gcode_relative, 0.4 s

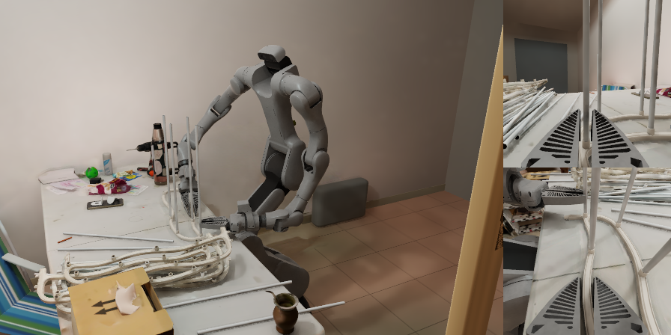R 197 -150 19, 23 66 -71, 94 -33 0, 22. L 258 69 72, 87 -49 0, -49 -87 0, 19. Base. Camera 1038 1577 941, -53 -78 -34, -83 56 0

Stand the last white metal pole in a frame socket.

T1 G91 G1 X0.0 Y0.0 Z0.0 A0.0 B0.0 C0.0 S35.9
T2 G91 G1 X1.2 Y0.6 Z2.8 A0.0 B-0.2 C0.0 S34.4
